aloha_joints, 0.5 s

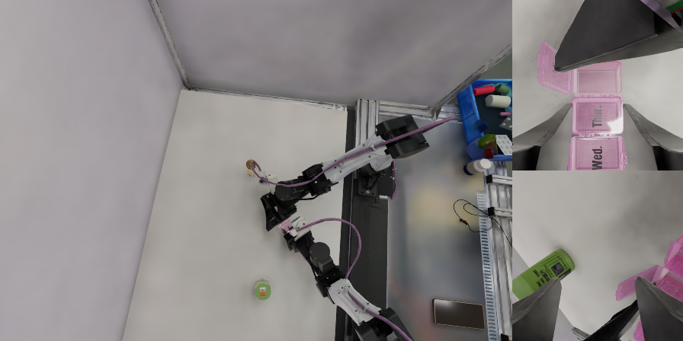R joints 29 96 48 0 -9 80, 334 -55 70, 52 46 -72, -54 -47 -70, 61. L joints -55 108 39 45 -6 -4, 276 -50 30, 60 -67 -43, -74 -67 0, 39. Camera 384 42 1044, 3 -27 -96, -99 -14 0
[-0.956, 1.879, 0.674, 0.780, -0.100, -0.063, 0.45, 0.500, 1.668, 0.846, -0.004, -0.161, 1.401, 0.69]

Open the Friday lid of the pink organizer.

[-0.959, 1.889, 0.674, 0.783, -0.075, -0.058, 0.87, 0.496, 1.627, 0.819, -0.011, -0.158, 1.403, 0.68]
